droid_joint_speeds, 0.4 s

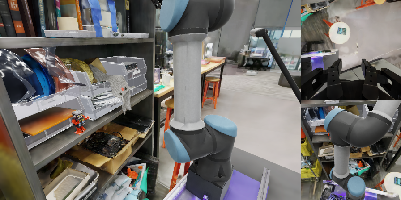R joints -207 -81 37 -49 -118 -29, 423 -192 901, -17 -44 -88, 7 -90 43, 40. Camera -145 532 769, 63 -68 -38, -73 -68 0

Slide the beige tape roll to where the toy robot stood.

[0.45, -0.27, 0.48, -0.65, 0.27, 0.31, 0.53]
